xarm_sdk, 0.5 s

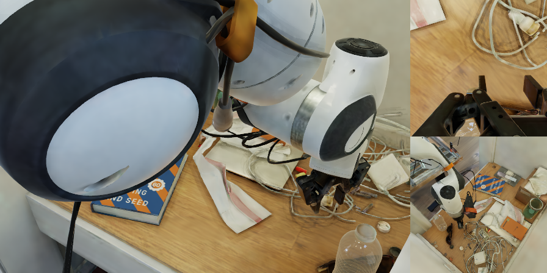R 654 -162 98, 11 -1 -99, 86 -50 10, 49. Camera 116 -314 662, 59 51 -62, 66 -76 0
arm.set_servo_cartesian([654.2, -162.1, 97.9, 174.1, -2.5, 60.2])
arm.set_gripper_position(479)

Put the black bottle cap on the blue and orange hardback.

arm.set_servo_cartesian([690.9, -244.2, 93.8, 175.7, -1.2, 33.3])
arm.set_gripper_position(472)
